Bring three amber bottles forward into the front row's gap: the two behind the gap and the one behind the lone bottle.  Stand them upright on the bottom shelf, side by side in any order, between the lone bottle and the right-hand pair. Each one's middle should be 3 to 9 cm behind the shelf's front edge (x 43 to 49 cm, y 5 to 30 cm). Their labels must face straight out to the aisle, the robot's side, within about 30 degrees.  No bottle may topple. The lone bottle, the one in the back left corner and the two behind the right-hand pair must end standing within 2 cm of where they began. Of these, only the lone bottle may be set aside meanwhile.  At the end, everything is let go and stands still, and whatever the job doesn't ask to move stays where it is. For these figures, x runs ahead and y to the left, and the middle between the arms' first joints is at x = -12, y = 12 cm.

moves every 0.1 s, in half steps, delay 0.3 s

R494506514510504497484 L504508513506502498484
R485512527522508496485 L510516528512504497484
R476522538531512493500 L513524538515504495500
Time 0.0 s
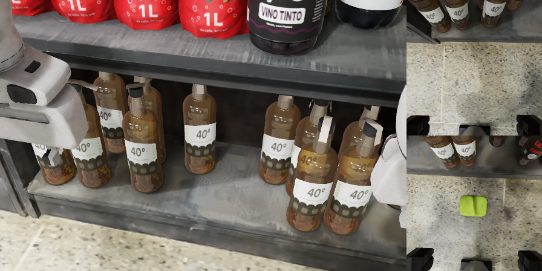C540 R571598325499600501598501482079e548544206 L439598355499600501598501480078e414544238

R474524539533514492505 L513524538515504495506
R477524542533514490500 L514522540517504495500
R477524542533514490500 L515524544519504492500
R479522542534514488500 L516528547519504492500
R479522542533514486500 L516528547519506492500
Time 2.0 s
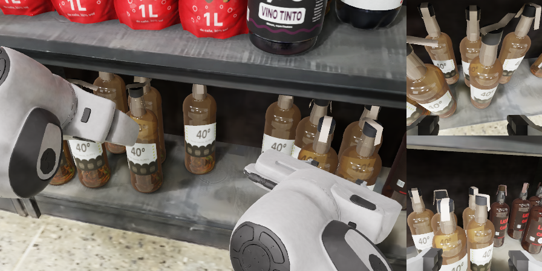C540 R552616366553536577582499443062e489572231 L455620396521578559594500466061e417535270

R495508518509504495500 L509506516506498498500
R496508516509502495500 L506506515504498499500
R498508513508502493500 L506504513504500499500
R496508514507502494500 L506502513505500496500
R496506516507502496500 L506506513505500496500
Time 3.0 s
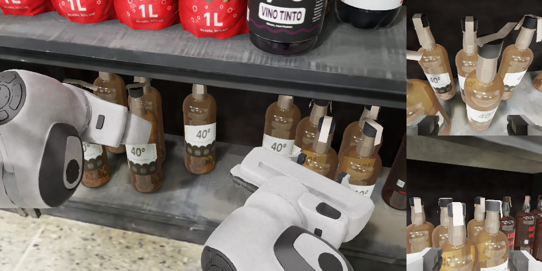C540 R550620374560516578579500439062e476599240 L459623403524570568594499467061e418535282

R483500522498498501500 L509504510506498498500
R468502541498496501500 L520508519512496497500
R459504560497494503500 L532510530515492495500
R462506561497494503500 L534506536517490495500
R466504554496494501500 L529500533515492495500
R467504551496496501500 L525498534513490496500
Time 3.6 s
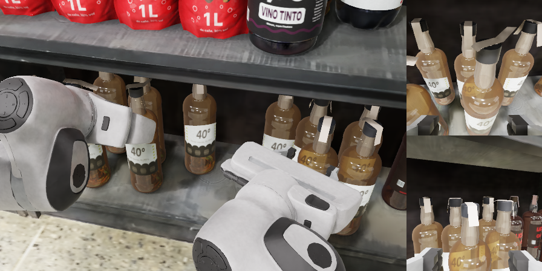C540 R545621380558517580581500441062e476598242 L461624405524566572595499469061e421535286

R472506548496496501500 L519496536510490497500
R478506546496496501500 L518494539510490499500
R487504533 L514498525506494500500
R489506526498498501500 L505498517504496501500
R490504522 L504498513502498499500
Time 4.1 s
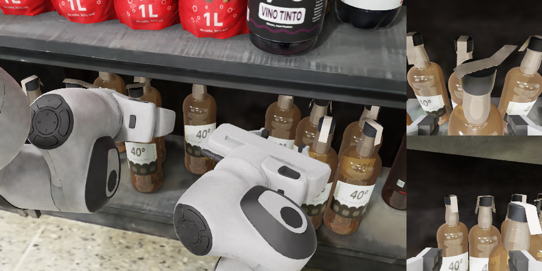C540 R536621393554520582584500445062e477596250 L467623415520556581597500477061e432538296

R492504521498498501500 L503498516
R496504520 L504502513502498499500
R494504516498498501500 L503502510
R497502511 L502500508502498499500
R497502505 L501500504502498499460
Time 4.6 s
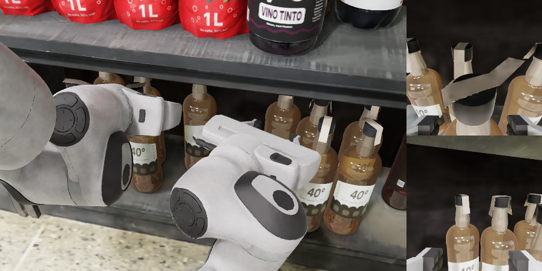C540 R533622399552521583585500447062e478596256 L469623419517553583598500480061e437540299

L501500502502498499460
L502500499500500500460
L500500500500500500472
L500500500500500500471
L500500500500500500471
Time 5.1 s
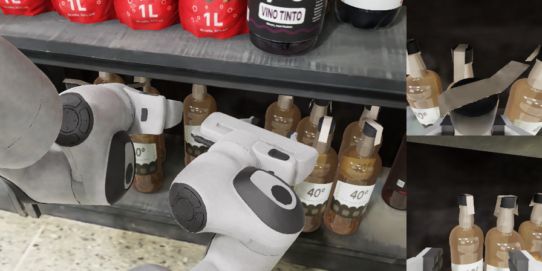C540 R533622401551522583585500447062e478595257 L469623420516552584598500481028e438540300

L500494500
L500488500
L500486500
L500486500
L501486502
L501486502
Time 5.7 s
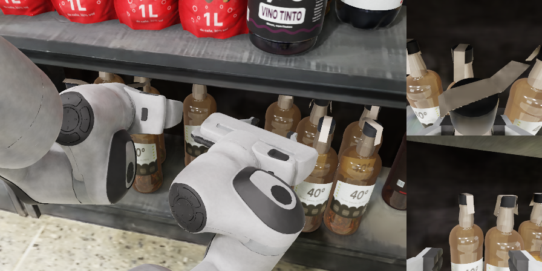C540 R533622401551522583585500447062e478595257 L469623420516553583598500481029e438540300

L501486502
L501486502
L501488502
L501492502
L501496502
hold
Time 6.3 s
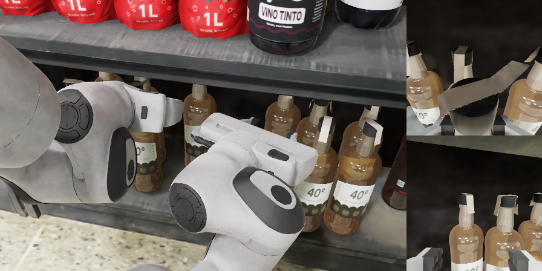C540 R533622401551522583585500447062e478595257 L469622420516553583598500481029e437540299

hold
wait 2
L490500486
L480500475
R500500506 L462500457500502500490
R500500513500504500500 L454500451
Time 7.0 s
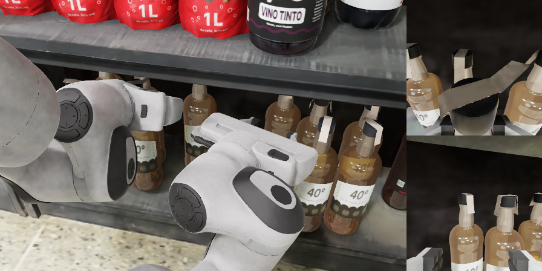C540 R533622401551522583585500447062e478595257 L469621420516552584598500481029e436539298

R499500523500508500500 L446500451500504500490
R496498530502510499500 L444502452500506500490
R497498524502508499500 L456500465
R503500532502510499500 L452500470499504498490
R506500540500512500500 L450500473
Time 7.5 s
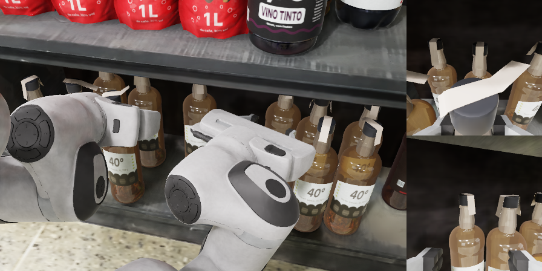C540 R532622404554522581583500444062e478596260 L459621409518552583598500479029e427537292

R503498539499510498500 L455500476
R506500542502510499500 L448500480500504500490
R511500543502514499500 L448498486
R506500536501510498500 L453500491
R513500531500508500500 L450500492
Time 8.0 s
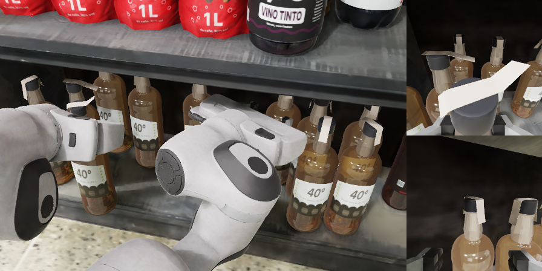C540 R533622412562522576578500437062e479599267 L445621402520552583597500477029e416535285

R523500522500508500500 L455500495500504500490
R521502523500506500500 L448500499
R516502525500504500500 L452498500
R517504516 L474498504
R514502513500504500500 L474500505
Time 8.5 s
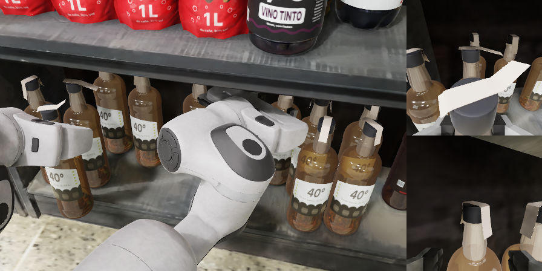C540 R537622420568521570572500430062e481602274 L431621400521552583597500475029e407536281

R509502510 L478498502
R509502510 L484498501
R509502508502502499500 L490498503e476506495
R511502507 L487498504e474508495
R511504507 L487498504
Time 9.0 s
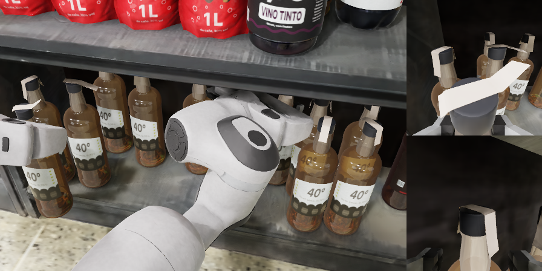C540 R541622424570521568570499428062e483602279 L423621401521552583597500475029e401537280

R506502505 L494498502
R503500503500500500460
R498500501500500500460 L504496501
R498502501500502500460 L504496501
R500502500500502500472 L502498501
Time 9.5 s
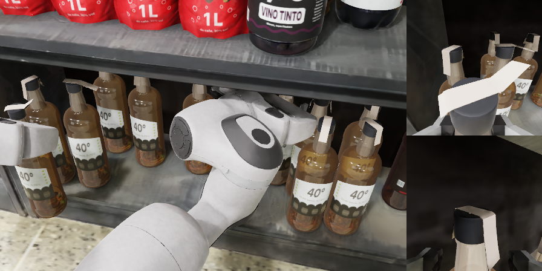C540 R543622425571521567569500427054e484603281 L419621401521552582597500475029e396539278

R500502500500500500472
R499502498500500500472
R499496498
R499490498
R500486500
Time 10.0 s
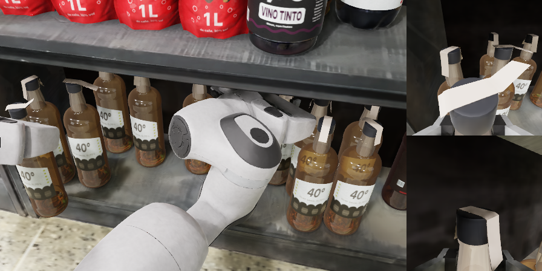C540 R543622426571521567568500427029e484604281 L420621401522552582597500474029e396539278

R500486500
R500486500
R500486500
R500486500
R500488500
R500492500
hold
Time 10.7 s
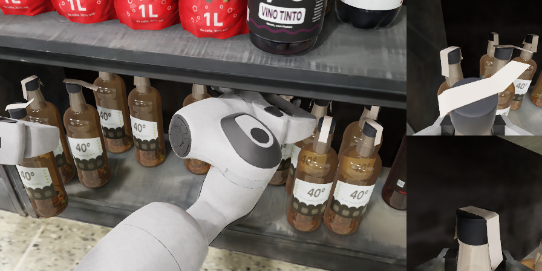C540 R543622425571521567568500427029e484603281 L420621401522552582597500474029e396539279

hold
R484498496
R469498493500498500490
R455498467500496500490
R456500448
R477500428500496500490
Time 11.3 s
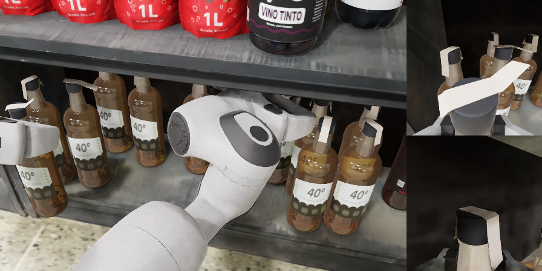C540 R541621425571521567569500427029e484603279 L420621401522552582597500474029e396539279

R490500430
R501498446500494500490
R505500459
R503500468
R506502469
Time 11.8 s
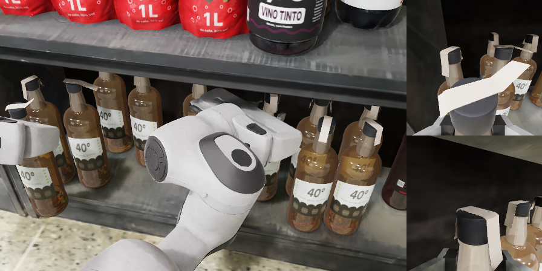C540 R534621411569521569571499429029e479602266 L420621401522552582597500474029e396539279

R501500477500496500490
R500500487
R503500491
R505500488
R502500485
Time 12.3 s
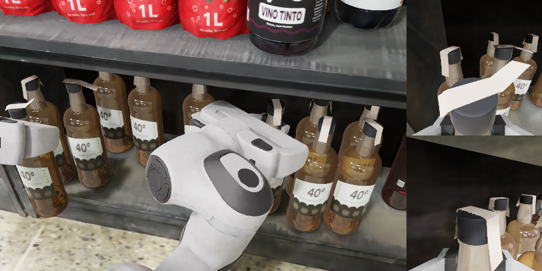C540 R534621404567522571573499431029e477601258 L420621401522552582597500474029e396539279

R502500485
R500504492
R500506500
R501506502
hold
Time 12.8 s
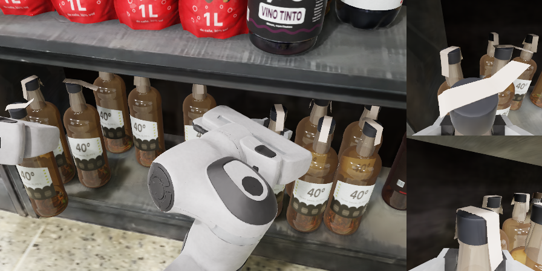C540 R535622400567522571573499431029e477600256 L420621401522552582597500474029e396539279

hold
hold
hold
hold
hold
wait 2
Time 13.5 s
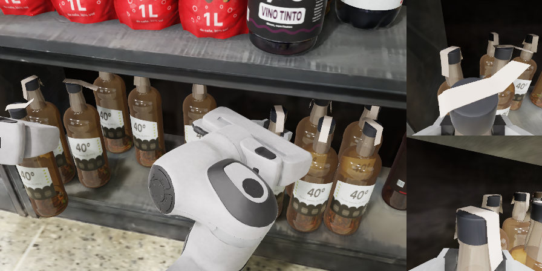C540 R535622400567521571573499432029e477601256 L420621401522552582597500474029e396539279

R500502500500500500535
R498502501500498500535
R498502499500498500533
R497504497500500500512
R480500483500496500500
R463492473500492500500
R440490474500486500500
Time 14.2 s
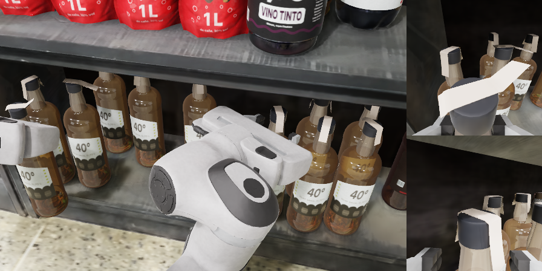C540 R535622401566521572573500432063e477601255 L420621401522552582597500474029e396539279

R431492485498484501500
R454496499498490501500
R464498519500490500500
R456500536500484500500
R448504542500482500500
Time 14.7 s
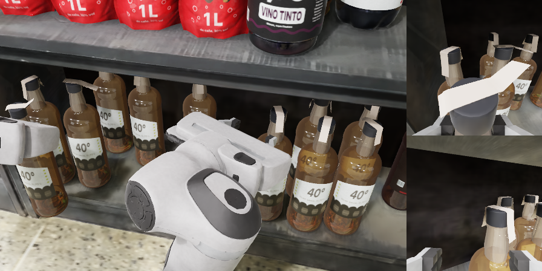C540 R522620397559521578580500440063e476600248 L420621401522552582597500474029e396539279

R465504535500488500500
R474504531500490500500
R477504528500490500500
R482504522498492501500
R484502517498494501500
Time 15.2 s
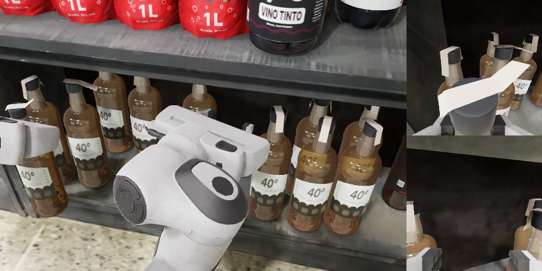C540 R512620405550520584586500449063e476600253 L420621401522552582597500474029e396539279

R487502512
R487502512500496500500
R489504514500496500500
R489502514500494500500
R491502511
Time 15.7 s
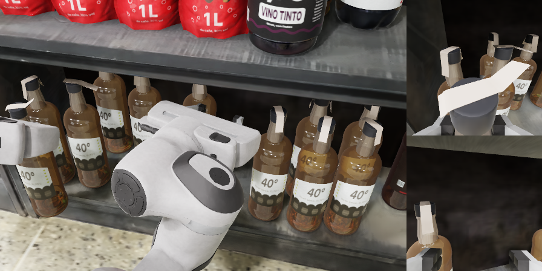C540 R508620410545520587589500454063e477600257 L420621401522552582597500474029e396539279

R493502506
R494504502
hold
hold
hold
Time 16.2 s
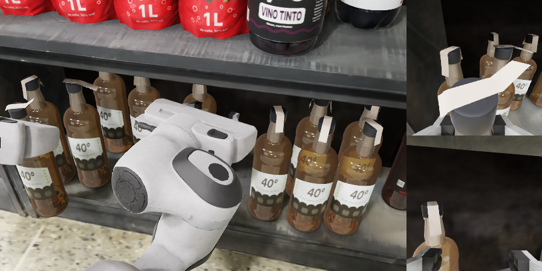C540 R506620412543520588590500456063e477600259 L420621401522552582597500474029e396539279

hold
R487500514499494498500
R477500530500490500500
R470502553500486500500
R471504565500484500500
R475504551500486500500
R488504543500488500500
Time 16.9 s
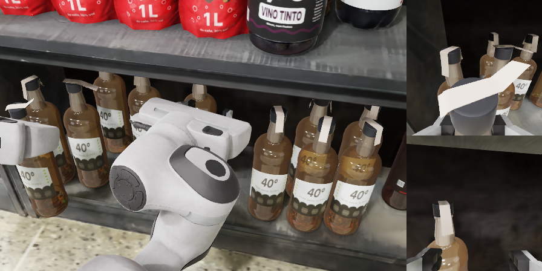C540 R503621416539520590592500460063e478600262 L420621401522552582597500474029e396539279

R492504536500490500500
R492504538500490500500
R497504532500492500500
R497502524500494500500
R499502517
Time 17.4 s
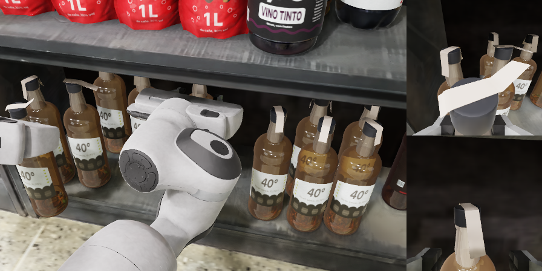C540 R499622428529519594596500471063e482600274 L420621401522552582597500474029e396539279

R501502516500496500500
R503502516
R501502510500496500460
R499500502500498500460
R498500499500498500460
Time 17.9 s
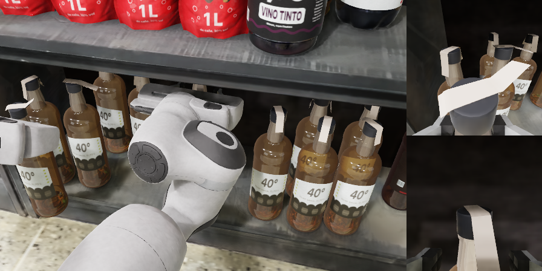C540 R499622433525519595597500474063e484600280 L420621401522552582597500474029e396539279

R499500498500500500472
R501500498500500500472
R501500498500500500472
R501492498
R501484498
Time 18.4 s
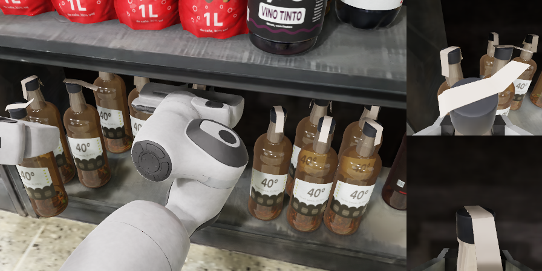C540 R498622434524519595597500475029e485600281 L420621401522552582597500474029e396539279

R500484500
R499484502
R499484502
R499484502
R499484502
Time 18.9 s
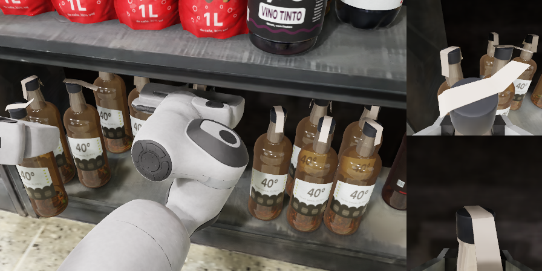C540 R499622434524520595597500475029e485599281 L420621401522552582597500474029e396539279

R499484502
R499488502
R501494502
hold
hold
hold
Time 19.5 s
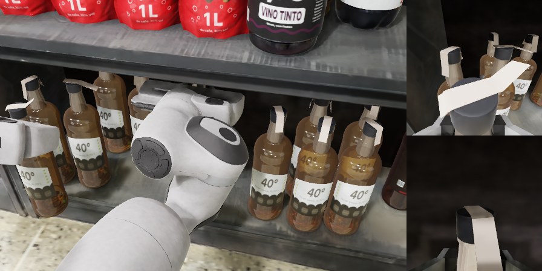C540 R498621434524519595597500475029e485599280 L420621401522552582597500474029e396539279

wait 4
R503500480500502500490
R507500460500504500490
R514500435500508500490
R519500423500510500490
R516500447500508500490
R524500453500508500490
R531500457500510500490
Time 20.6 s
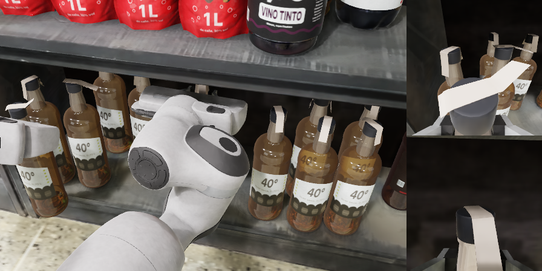C540 R500621426528519594596500472029e482598274 L420621401522552582597500474029e396539279

R537498447500512500490
R530500454500508500490
R524502470502506499490
R528502481502506499490
R523500485
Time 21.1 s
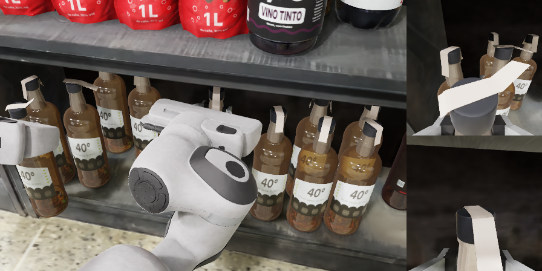C540 R507620414535519592593500464029e479597263 L420621401522552582597500474029e396539279

R509500487
R509500489500502500490
R512502492
R514502492500504500490
R514500490
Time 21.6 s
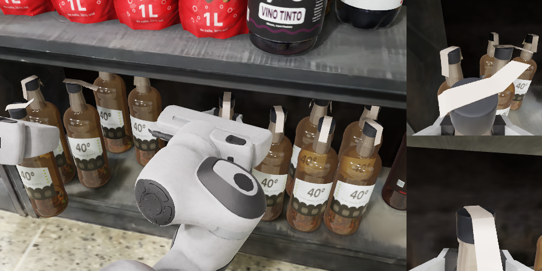C540 R512621409538519591592500461029e478598259 L420621401522552582597500474029e396539279

R506504492
R503508495
R499506498
hold
hold
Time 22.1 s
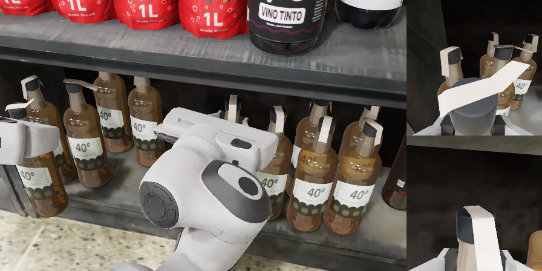C540 R514622408540519590591500460029e478598259 L420621401522552582597500474029e396539279

hold
R501500498500502500535
R499500496500502500535
R499500496500500500534
R496516495496500499513
R489516484496498499500
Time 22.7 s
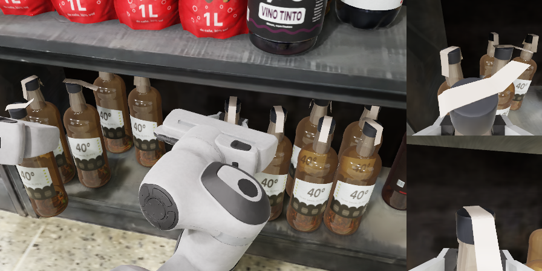C540 R514621408540518590591500459040e477599258 L420621401522552582597500474029e396539279

R478512473496496501500
R460512464494492502500
R452514466494492502500
R443512483494490502500
R439514497494488500500
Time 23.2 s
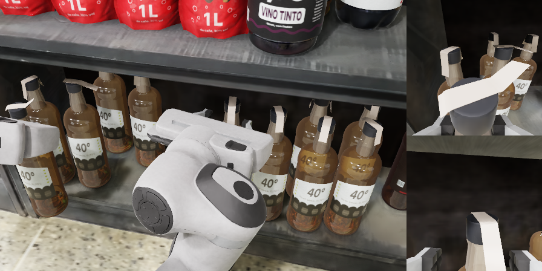C540 R511620405538518591592500462063e477598255 L420621401522552582597500474029e396539279

R437514519494486500500
R444516529494486502500
R455516532496488501500
R465518529496490501500
R471516521496492499500
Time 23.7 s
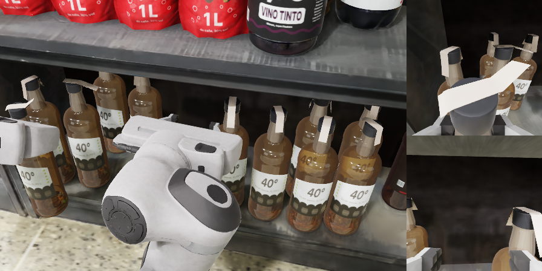C540 R495620403527521594596500472063e477595251 L420621401522552582597500474029e396539279

R477516519496494499500
R482514516
R485516513498496501500
R486516510
R488516510496496501500
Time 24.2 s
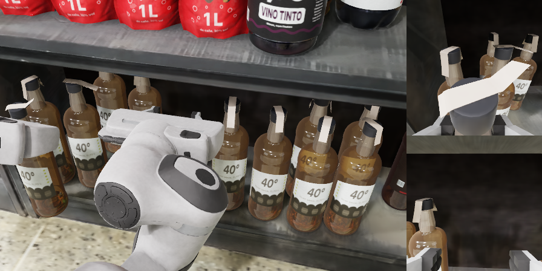C540 R487620410520521596598500479063e478594257 L420621401522552582597500474029e396539279

R489516512
R486516510496496499500
R490516507
R494518502
R499516498
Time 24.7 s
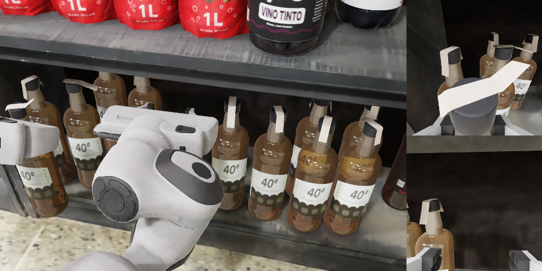C540 R484620413517521596598500482063e479594260 L420621401522552582597500474029e396539279

R499514498
R499514498
R498514499
R499510498
R500506500
hold
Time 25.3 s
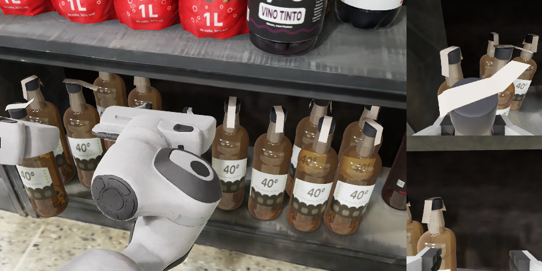C540 R483621413517522596599499483063e479594261 L420621401522552582597500474029e396539279

hold
hold
hold
hold
R483498507500496500500
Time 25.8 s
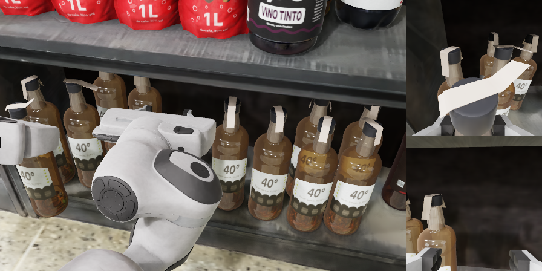C540 R483622413517523596599499483063e479594261 L420621401522552582597500474029e396539279

R467496514500492500500
R454496536500488500500
R458498554500486500500
R472500548500488500500
R482502551502488499500
R482504553502488499500
R482504559502488501500
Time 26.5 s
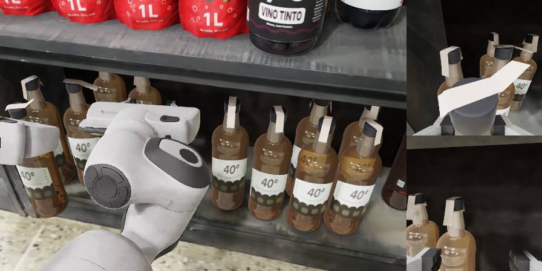C540 R474621420508523597600500491063e481594268 L420621401522552582597500474029e396539279

R489504555504492501500
R487504539504494499500
R482508530
R490504524500498500500
R494500521
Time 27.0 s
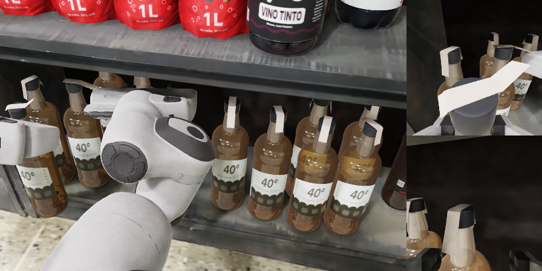C540 R471622434500521598600500500063e487596282 L420621401522552582597500474029e396539279

R494502516
R490504515502498499500
R494504514
R498504509500498500460
R499500502500498500460
